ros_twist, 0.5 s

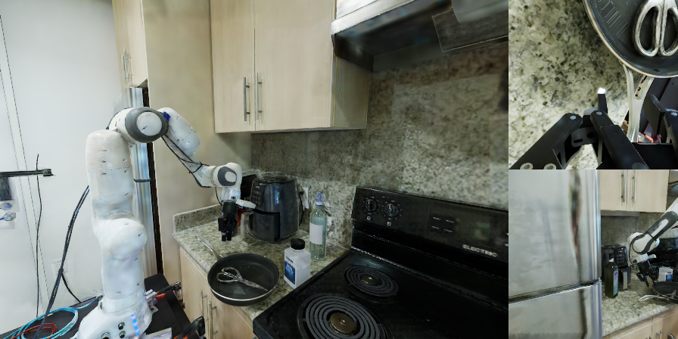R 401 34 101, -30 -24 -92, -84 -40 37, 41. Camera -48 -737 549, 62 77 -15, 78 -62 -1

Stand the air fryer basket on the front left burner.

twist: {linear: {x: 0.038, y: 0.033, z: 0.051}, angular: {x: 0.10, y: -0.28, z: -1.23}}
gripper: {position: 0.046}
